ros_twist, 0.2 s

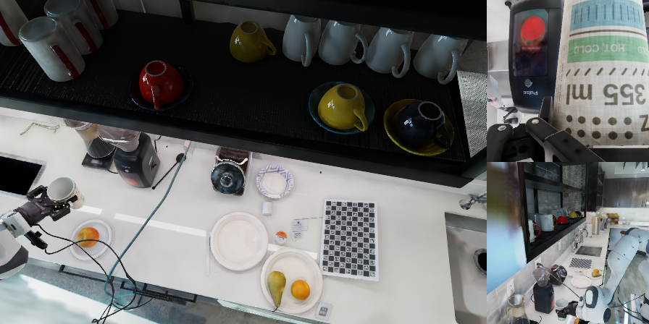R 575 291 192, 87 -31 -39, 34 94 0, 83. Camera 321 -417 1199, 46 13 -88, 25 -97 -1

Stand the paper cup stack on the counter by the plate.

twist: {linear: {x: 0.001, y: 0.100, z: -0.111}, angular: {x: 0.01, y: 0.01, z: -0.01}}
gripper: {position: 0.083}
